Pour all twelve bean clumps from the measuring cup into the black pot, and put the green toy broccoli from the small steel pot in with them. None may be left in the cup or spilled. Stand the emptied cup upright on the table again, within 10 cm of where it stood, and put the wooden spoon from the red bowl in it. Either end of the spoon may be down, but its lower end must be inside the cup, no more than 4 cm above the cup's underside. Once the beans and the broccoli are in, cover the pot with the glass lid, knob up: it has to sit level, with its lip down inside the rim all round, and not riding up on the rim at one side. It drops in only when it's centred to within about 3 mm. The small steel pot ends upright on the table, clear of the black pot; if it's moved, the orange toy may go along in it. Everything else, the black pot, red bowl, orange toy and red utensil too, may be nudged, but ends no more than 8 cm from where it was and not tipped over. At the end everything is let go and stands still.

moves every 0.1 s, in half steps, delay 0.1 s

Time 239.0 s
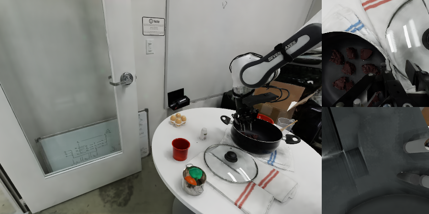C527 R606612409520594474403515480025e654477352

R427484422513528504500
R429484422512528502500
R429484422512528502500
R429486422512528502500
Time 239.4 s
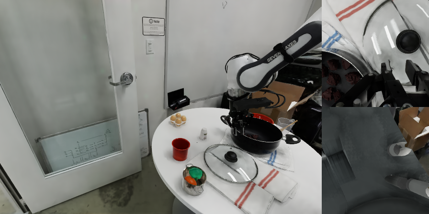C527 R593613402515596478401514494025e649475348

R429486422512528502500
R429486424512530502500
R431486424511530502500
R432486426511530502500
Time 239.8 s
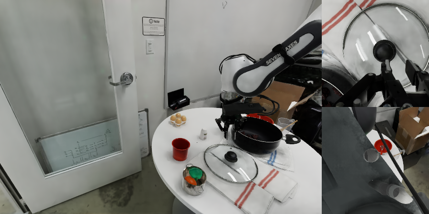C527 R580613393510598482401512508025e644475343

R434488427512528502500
R434490431512528502500
R434490431512528502500
R435492433512530502500
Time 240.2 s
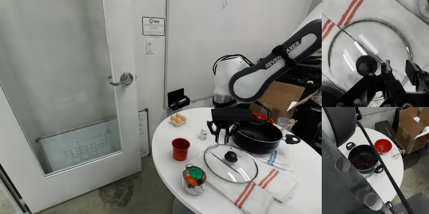C527 R567612385507599486403509521025e639475338

R433494436512530502500
R429496438512530502500
R426498439512528502500
R447500458509522503500
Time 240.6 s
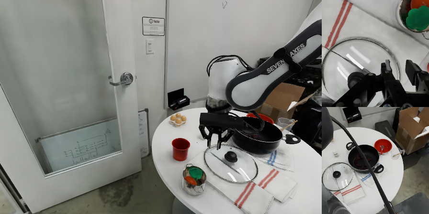C527 R556611376504600491406507535025e634475332

R449504461509520503500
R455506469509520503500
R455506469509520503500
R465506473507514503500
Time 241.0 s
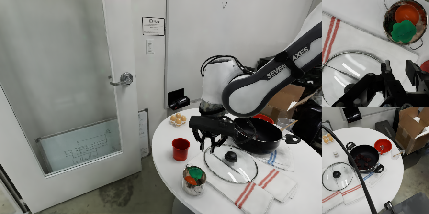C527 R548611371502600495410504543025e631476327

R470506474504512501500
R474506478504512501500
R475504482504512501500
R477504481502512502500
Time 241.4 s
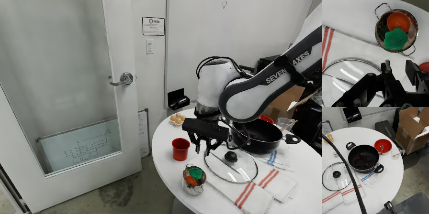C527 R543611368501600498412502548025e628478324

R479504481502510502500
R483504480502510502500
R485506480502510502500
R485504480502508502500
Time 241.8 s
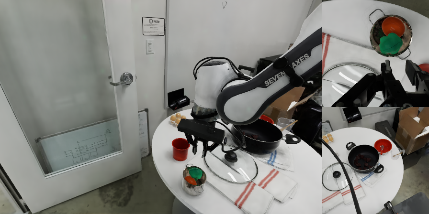C527 R540611367501600499414501551025e627479323

R487504484502508500500
R492504487502506500500
R496504490
R500504490
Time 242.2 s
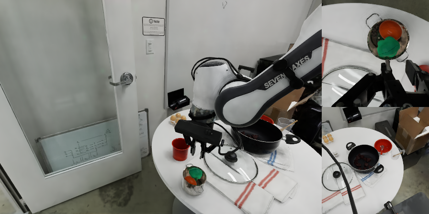C527 R538611366500600500415500552025e626480322

R502504489
R502504489
R502502489
R503502493
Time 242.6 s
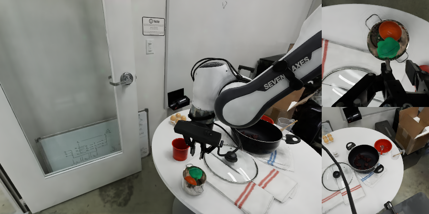C527 R538611365500600500415500553025e626480322

R503500495
R504500497
R504500499
R504500499
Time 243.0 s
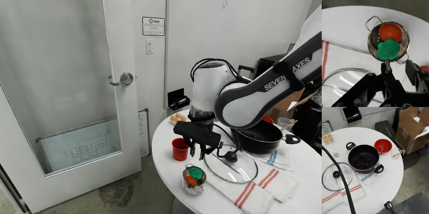C527 R538612364501600500416501554025e626480321

R504500499
R504500499
R504500499
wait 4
R502524500500498502536
R502550498500494502536
R502572498500494500534
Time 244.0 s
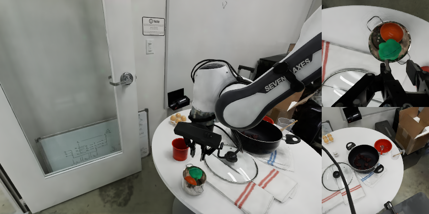C527 R538613364501600500416501554032e625481321

R500580498500492500524
R494574499500490502515
R486560502500492502506
R483548505500492502500
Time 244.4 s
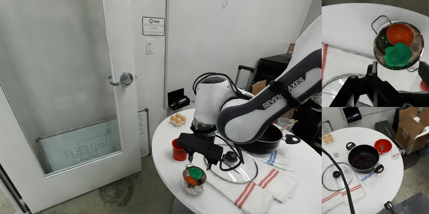C527 R541623363501600500415501553061e624486322

R479540505500492502500
R479534505500494502500
R479526505500494502500
R481524505500494502500
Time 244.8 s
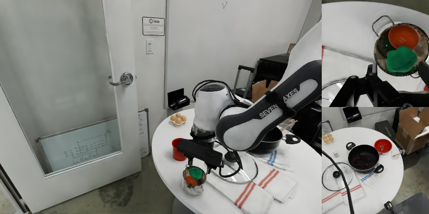C527 R541628363501600500415501552061e623489322

R481524505500494502500
R481526505
R481528505
R481524505
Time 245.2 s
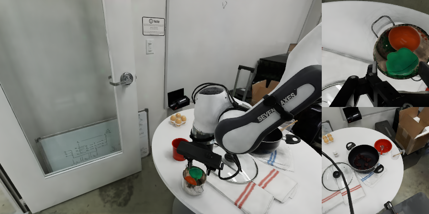C527 R541630363501600500414501552061e623492323

R481518505
R481512505
R483508505
R484506502
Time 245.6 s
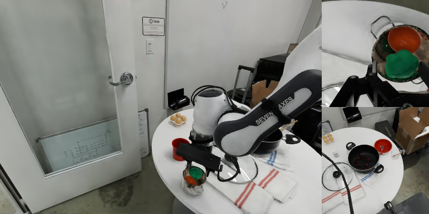C527 R540632363501600500414501551061e622494323

R490506502
R496504501
hold
hold
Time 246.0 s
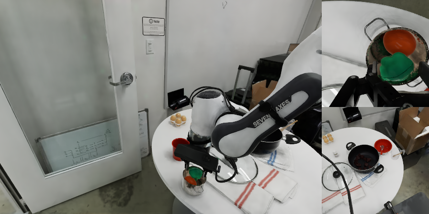C527 R538633364500600501413500550061e622496323

R504496499
R504496499
R504496499
R504496499
R504498497
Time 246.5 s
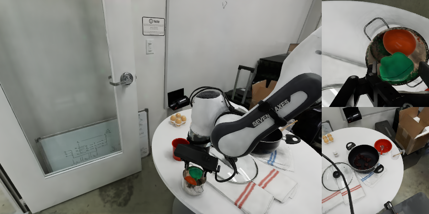C527 R538633364500600500413500550061e622496323

R502498498
R502498498
R502496498
hold
R502496500500500500460
R502496500500500500460
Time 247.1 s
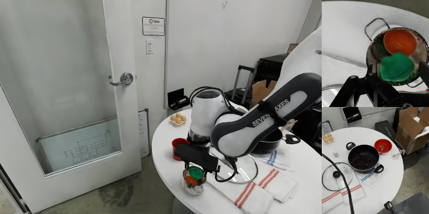C527 R539633364500600500413500550060e622496323

R502496500500500500460
R502496500500500500460
R504496499500500500460
R504496499500500500460
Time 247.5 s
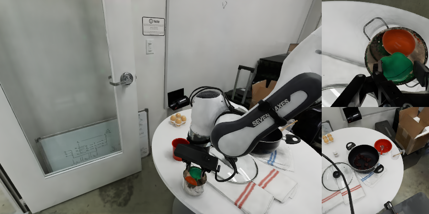C527 R538633364500600500413500550047e622496323

R504468499500500500460
R504442499
R506416499
R508402497
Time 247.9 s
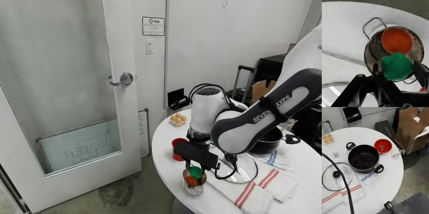C527 R538629364500600500413500550047e623493323

R523402502
R536406509
R556430523
R573448537
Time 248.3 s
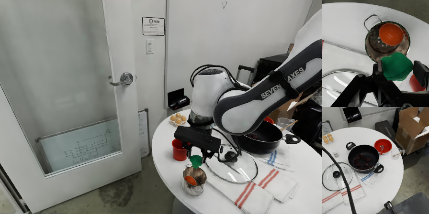C527 R538615366500600500413499549047e625483323

R586472545
R591486550
R587494553
R583496554
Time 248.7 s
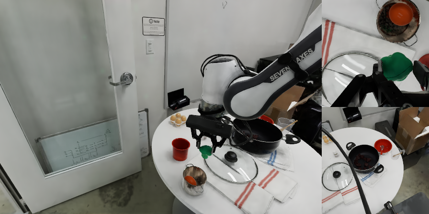C527 R549610373501600499413502549047e630475326

R579496552
R577494553
R577492553
R577492555
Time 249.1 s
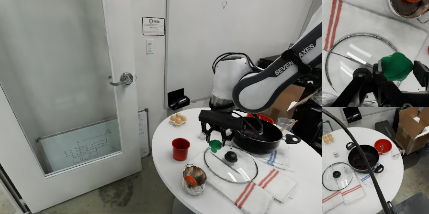C527 R561609381502600499413502549047e635471330

R578492557
R576494557
R576494557
R576494557
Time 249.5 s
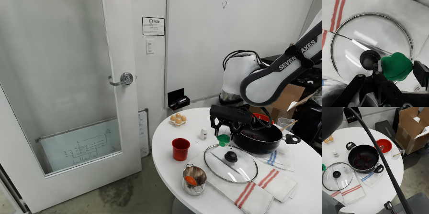C527 R572608390502600499413502549047e640468333

R576494557
R574494557
R574494555
R572494556
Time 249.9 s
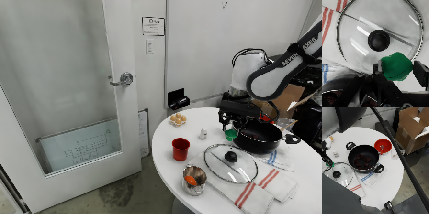C527 R584608399502600499413502549047e645466337

R572494557
R572494557
R572494557
R572494557
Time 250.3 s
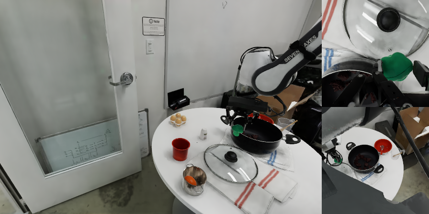C527 R595607408502600499413503549047e650464341

R572494557503504504490
R572496557503504506490
R570496558503504506490
R570496558
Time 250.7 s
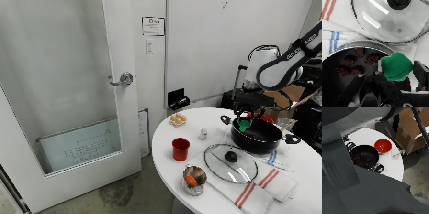C527 R607606417502600499413502549047e655464344

R570500560
R568502560
R564516561
R560530561
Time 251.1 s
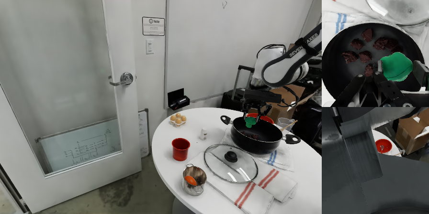C527 R619606424502600499413502549047e660464348

R545556554
R530580548
R510600539
R495606531
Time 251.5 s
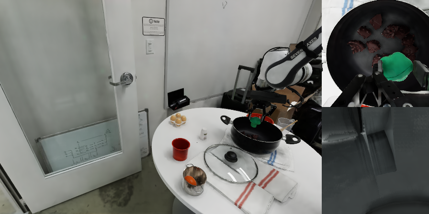C527 R628610429502600498413502549047e663467351

R486590528
R484578527
R484566527
R484556525
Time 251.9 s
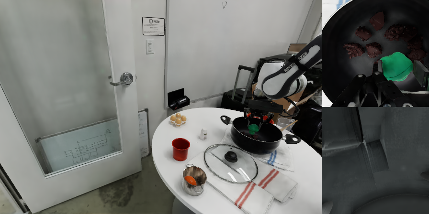C527 R629622430502600498413503549047e662475355

R486552525
R485542523
R487538522
R487536522
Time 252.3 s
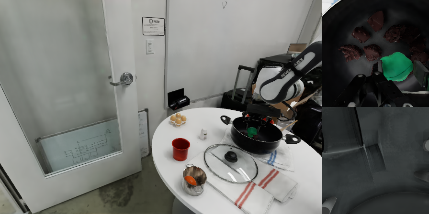C527 R628627430502600498413503549047e661479357

R487536520
R487538520
R487538520
R489534520
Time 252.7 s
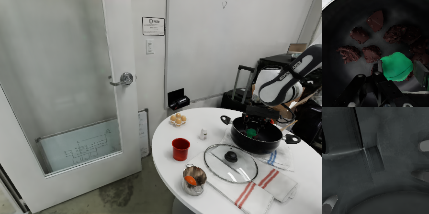C527 R628629430502600498413503549047e660481358

R489528520
R489522520
R489518520
R489518520
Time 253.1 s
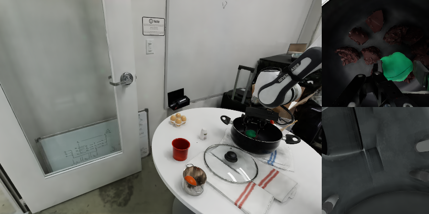C527 R628631430502600498413502549047e660483358

R490516516
R494514511
R497508507
hold
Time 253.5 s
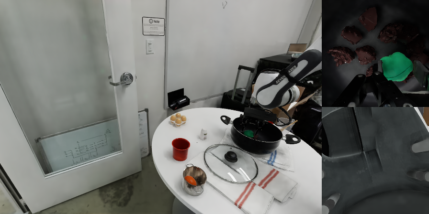C527 R627633432499600500413500550047e660485359

hold
R502494500
R504496497
R504496497
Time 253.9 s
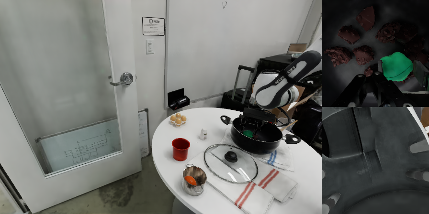C527 R626634433499600500413499550047e660486359

R506496497
R504496497
R503496495
R503496495
R501496496
R501496496498500498523
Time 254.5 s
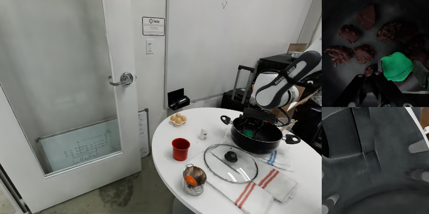C527 R627634433500600500413499550047e659486359

R501496496498500498523
R501496496498500498523
R501494496498500498517
R505468495498500500507
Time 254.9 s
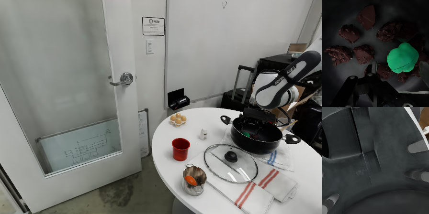C527 R627634433500600500413500550066e659485359

R507440495
R509416493
R510402488498498500500
R502400475498490500500
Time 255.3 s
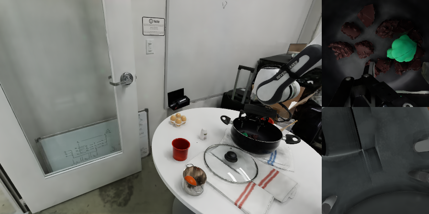C527 R627627434500600501413500550070e660481357

R494402464498482498500
R478420449498470498500
R464436437498460498500
R452460427500452498500
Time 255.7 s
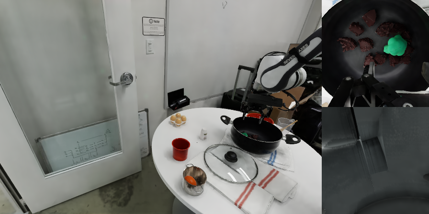C527 R624613431499600500409500542070e661470352

R445478424500446498500
R444490426500444498500
R440496430502444500500
R441498436502444500500
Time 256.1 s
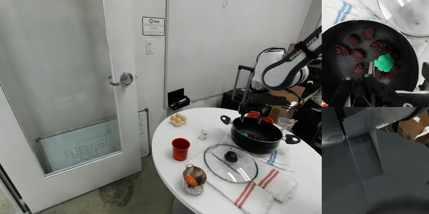C527 R615609420500600498402501518070e659465348

R440498439504444501500
R438498441504442501500
R436498441504442501500
R434498442504442501500
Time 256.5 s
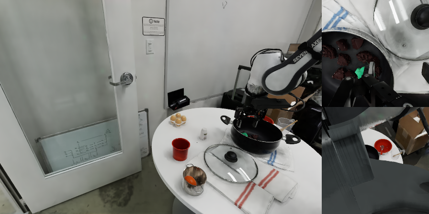C527 R605609410501600498400501491070e657463345

R434498442505442503500
R434506444505444503500
R436516443505444503500
R446532454505452503500
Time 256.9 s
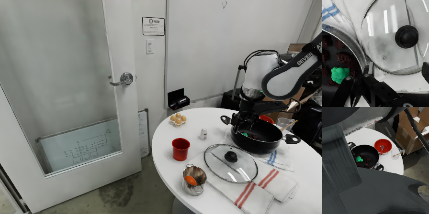C527 R596609400502600498407501464070e654463343

R454546467505462503500
R462554480503470504500
R472546492503480504500
R476544504503486506500
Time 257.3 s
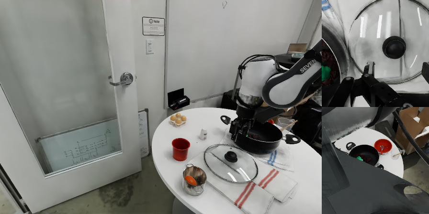C527 R591613393502600498415501448070e652465342

R478540512505490505500
R478540514505492505500
R478540514505494505500
R478538516505494503500
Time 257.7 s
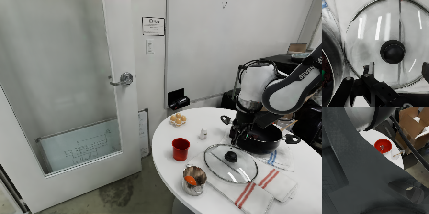C527 R590617392502600498416501445070e650467343

R478536516505494503500
R478536516505494503500
R478534516505494503500
R478530518505494503500
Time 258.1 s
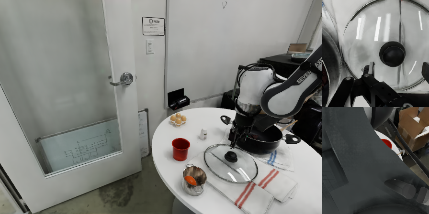C527 R590620391502600498417500445070e650470344

R480524517505494503500
R481518519505496505500
R483516519505496505500
R482514517505496503500
